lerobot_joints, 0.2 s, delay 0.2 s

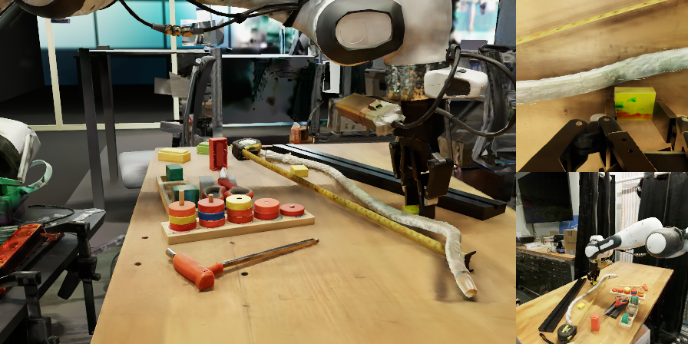R joints -10 56 9 -57 -6 119 -17, 809 -51 17, 10 2 -99, -26 97 -1, 33. Camera 600 -754 265, -4 96 -27, 100 5 0
{"j1.pos": -9.6, "j2.pos": 56.4, "j3.pos": 9.5, "j4.pos": -57.3, "j5.pos": -5.9, "j6.pos": 119.3, "j7.pos": -17.4, "grip.pos": 42}

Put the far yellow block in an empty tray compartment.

{"j1.pos": -11.5, "j2.pos": 41.6, "j3.pos": 10.6, "j4.pos": -73.1, "j5.pos": -4.7, "j6.pos": 119.8, "j7.pos": -17.9, "grip.pos": 0}
